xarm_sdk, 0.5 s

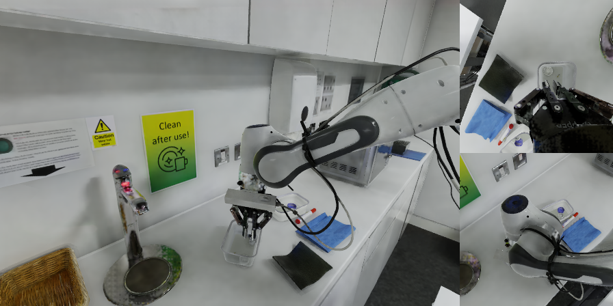R 571 252 88, -4 7 -100, 82 57 1, 18. Camera 165 658 555, 74 -59 -33, -62 -78 1
arm.set_servo_cartesian([571.3, 251.5, 87.7, 179.7, -4.9, 124.6])
arm.set_gripper_position(178)

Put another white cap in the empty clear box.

arm.set_servo_cartesian([577.8, 274.4, 82.5, 179.8, -5.2, 120.5])
arm.set_gripper_position(186)
